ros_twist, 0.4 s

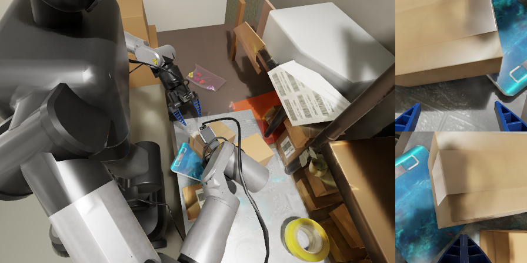R 299 -98 142, -2 54 -84, 93 32 18, 0. L 248 95 112, 31 -63 -71, -92 -40 -4, 69. Camera 180 -392 807, 10 51 -85, 98 -19 0

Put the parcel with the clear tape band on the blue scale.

right_twist: {linear: {x: 0.035, y: -0.016, z: -0.003}, angular: {x: -0.03, y: 0.00, z: 0.12}}
right_gripper: {position: 0.000}
left_twist: {linear: {x: 0.000, y: 0.002, z: 0.002}, angular: {x: -0.03, y: 0.03, z: 0.10}}
left_gripper: {position: 0.068}
